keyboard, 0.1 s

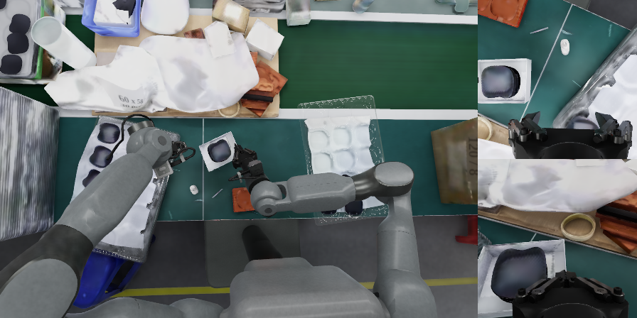R 42 1039 137, -29 73 62, 93 5 38, 3. L -178 910 80, 0 100 0, -90 0 -43, 89. Camera 1128, 5 100 8, 100 -5 0

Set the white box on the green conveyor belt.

R> d14 w3 x2
